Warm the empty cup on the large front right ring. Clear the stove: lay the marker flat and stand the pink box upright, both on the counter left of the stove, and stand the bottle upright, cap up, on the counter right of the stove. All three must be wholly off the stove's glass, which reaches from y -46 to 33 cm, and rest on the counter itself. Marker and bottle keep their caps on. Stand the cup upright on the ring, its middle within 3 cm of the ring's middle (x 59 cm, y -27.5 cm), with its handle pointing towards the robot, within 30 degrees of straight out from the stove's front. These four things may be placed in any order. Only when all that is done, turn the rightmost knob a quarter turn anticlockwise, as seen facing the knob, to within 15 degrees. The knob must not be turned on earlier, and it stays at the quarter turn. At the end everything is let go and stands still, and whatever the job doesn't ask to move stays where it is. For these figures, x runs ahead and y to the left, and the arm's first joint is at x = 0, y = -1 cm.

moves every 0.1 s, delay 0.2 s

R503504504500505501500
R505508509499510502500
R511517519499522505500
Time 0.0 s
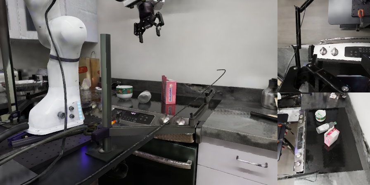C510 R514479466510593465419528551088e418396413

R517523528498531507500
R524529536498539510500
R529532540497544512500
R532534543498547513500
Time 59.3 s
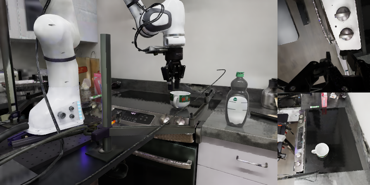C510 R539532445502600502579497561040e444396429

R512535508520553508500
R516536507521553505500
R517536505520550502500
R516535503518547501500
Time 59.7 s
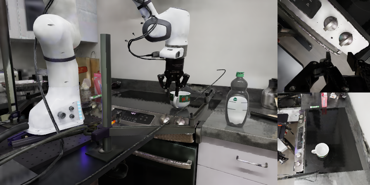C510 R538541448500598522599497512040e452398429

R515531503515539499500
R515527504513533498500
R514521504510524497500
R514516505508518497500
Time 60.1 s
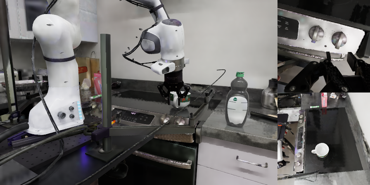C510 R541549448513593535595498469040e459401429

R515511505506511498500
R516507506505506498500
R515504506504502499500
R514503506503501499500
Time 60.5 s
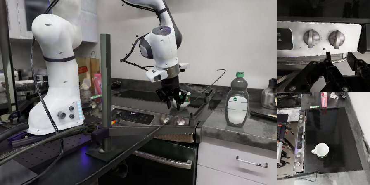C510 R541554448523590537586499449040e463402430

R513503506503501499500
R512504507503501499500
R510504506
R507504503
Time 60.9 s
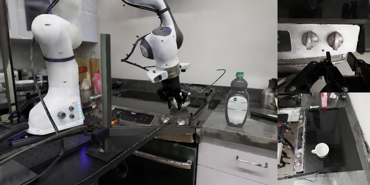C510 R543554448524590537585499447040e464403429

R504503502
R502501501
hold
R499498501
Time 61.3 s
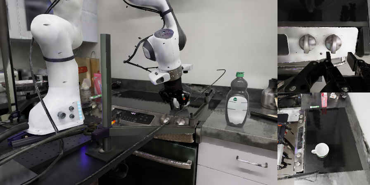C510 R545555449525589539584500446040e467404429

R498497501
R498497501
R498497501
R498497501
R498497500
R498497500
R498497500
R498498500
R497499500
R497500499
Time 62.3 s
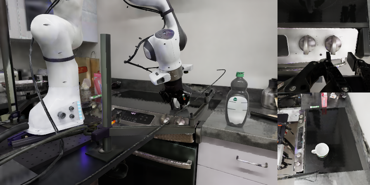C510 R546555449525589539585500447040e467404429

R497500499
hold
hold
hold
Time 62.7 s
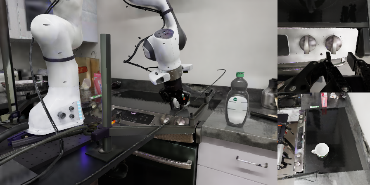C510 R545555449525589539585500447040e467404429

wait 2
R507509504
R513518507
R516529512
R519540516
R518543515
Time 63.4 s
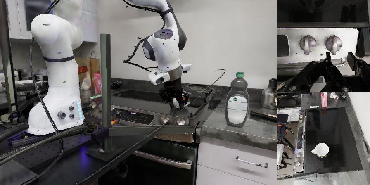C510 R545555449525588539584500446040e467404429

R516543513
R513538510
R510533508497500501500
R508525505497500501500
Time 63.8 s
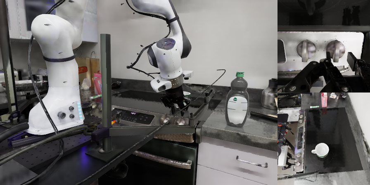C510 R548563454525587542585501447040e476410430

R505518503497500500500
R505513501497500500500
R505510500497500500500
R505509500497500500500
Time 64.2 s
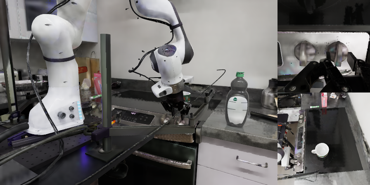C510 R548568456525587542585501447040e480413430

R504509500497500501500
R504510500497500501460
R503509500497500501460
R502508501498500501463
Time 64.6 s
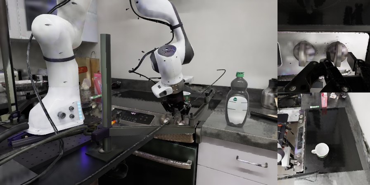C510 R549568456525588541585501447039e481414430

R502505500499501501472
R501502500500501500482
R501501500500501500486
R501501500500501500486
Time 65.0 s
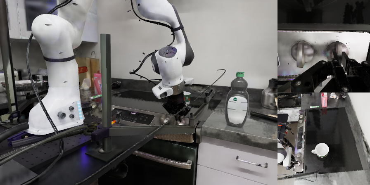C510 R549570456524589539585500447014e482415430

R501501500500501500486
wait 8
R501501500499496498490
R501501500498492496490
R501501500495482492490
R501501500493474488490
R501501500491468485490
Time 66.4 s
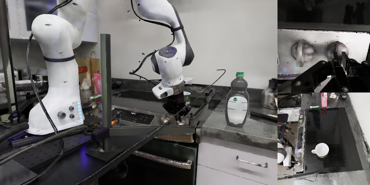C510 R549570456524589539587498451014e482415430

R501501500490464484490
R501501500490462483490
R501501500490461483490
R501501500490460482490
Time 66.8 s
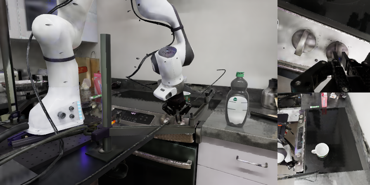C510 R549570456524589539596482481014e482415431

R501500500490460482490
R501500500490460482490
R501500500491460482490
R501500500492462483490
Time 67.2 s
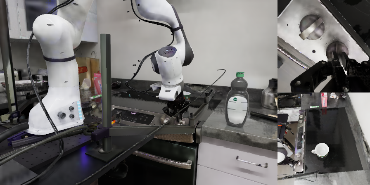C510 R549570456524589538591466522014e482415432

R501500500492464484490
R502500500494469487490
R502500500495473488490
R502500500497479491490
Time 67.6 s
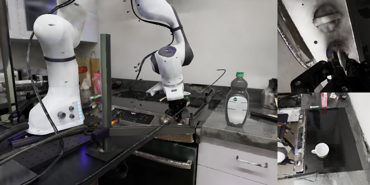C510 R549570456524589537573458553014e482415433

R502500500498483493490
R502500500500489495490
R502500500501493497490
R502500500501496498490
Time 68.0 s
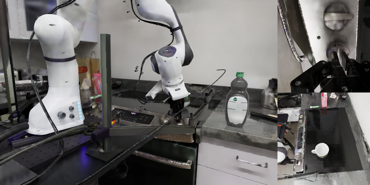C510 R549570456524590537555456571014e482415434

R502500500502497499490
R502500500502498499490
R502500500502498499490
R502500500502498499490
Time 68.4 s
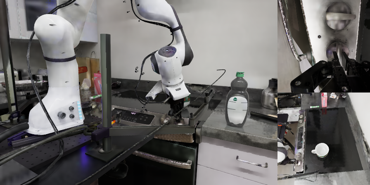C510 R549570456524590537552456573014e482415434

R502500500502498499490
R502500500502498499490
R502500500502498499490
R502500500502498499526
R502500500502498499526
R502500500502498499526
R500499500502498499517
R499498499501498499508
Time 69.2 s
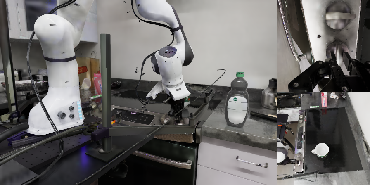C510 R549570456524589537552455573023e482415434

R499497500
R499497500
R498497501
R498497501
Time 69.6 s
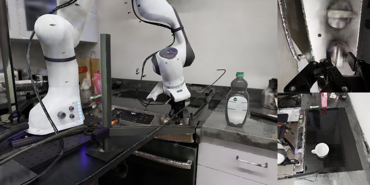C510 R550571456524589539550454573040e482416434

R499497500
R499497500
R499497499
R496489496
R494481492
R489468486
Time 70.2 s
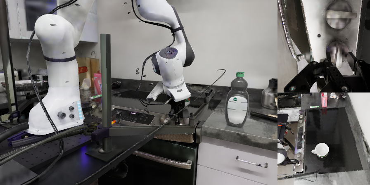C510 R550571456524589539550454574040e482416434

R485457482
R483453481
R481453482
R482462486
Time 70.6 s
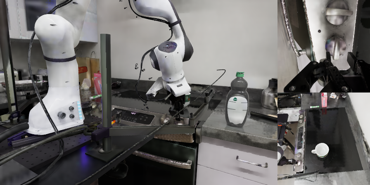C510 R549564452525589539549454574040e476411433

R483471489
R487483493
R490492495501501503500
R493497496500501503500
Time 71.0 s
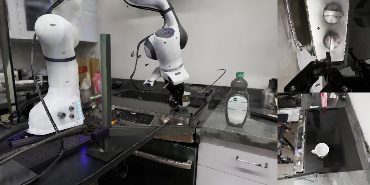C510 R546553449526588539548453574040e466404431

R495500496
R496500497
R497500497
R498500497
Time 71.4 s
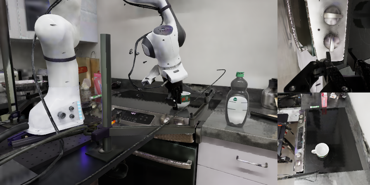C510 R545552448526588539549453574040e463403431

R499499498
hold
hold
R500499502
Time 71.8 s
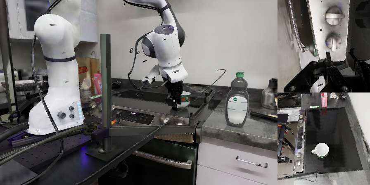C510 R544552447524589539550454573040e463402431

R500500502
hold
hold
hold
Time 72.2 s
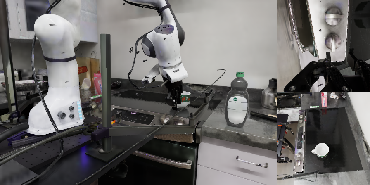C510 R544551447524589539550454573040e463402430

hold
hold
hold
hold
